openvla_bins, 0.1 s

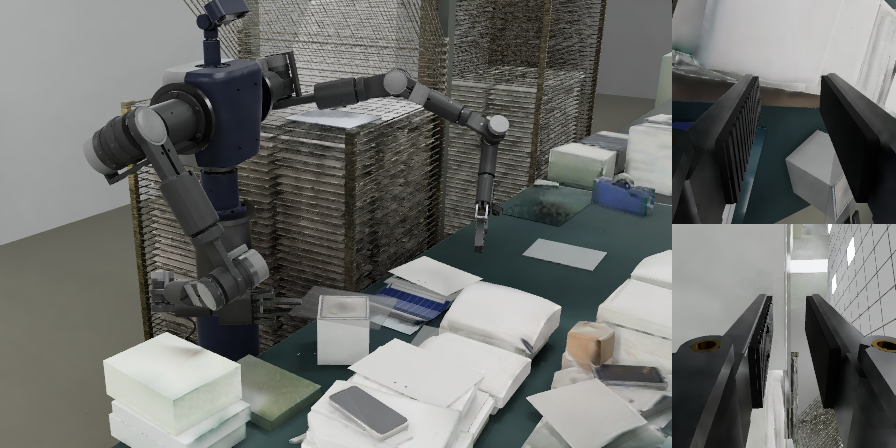R -101 207 1838, 100 -1 1, -1 -94 -35, 18. L 389 55 1992, -18 90 -40, -19 -43 -88, 32. Camera 951, 0 -94 -34

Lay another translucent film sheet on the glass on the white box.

125 128 128 128 128 128 66 128 128 128 128 128 128 114
